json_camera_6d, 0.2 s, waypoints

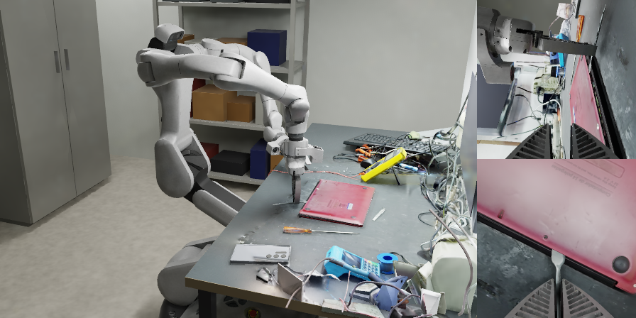R 214 152 1871, 4 94 35, 9 34 -94, 5. L 272 28 2021, 34 42 -84, -14 91 40, 21. Base. Camera 810, 0 -94 -34
{"right": {"position": [0.214, 0.152, 1.871], "rotation": [0.996, -0.066, 0.068, 0.086, 0.343, -0.935], "gripper": 0.005}, "left": {"position": [0.272, 0.028, 2.021], "rotation": [-0.931, 0.013, -0.365, -0.143, 0.906, 0.398], "gripper": 0.021}, "base": [0.000, 0.000, 0.000]}

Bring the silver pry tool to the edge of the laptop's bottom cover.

{"right": {"position": [0.214, 0.153, 1.870], "rotation": [0.995, -0.069, 0.067, 0.087, 0.343, -0.935], "gripper": 0.019}, "left": {"position": [0.269, 0.031, 2.023], "rotation": [-0.931, 0.009, -0.366, -0.150, 0.903, 0.402], "gripper": 0.022}, "base": [0.000, 0.000, 0.000]}
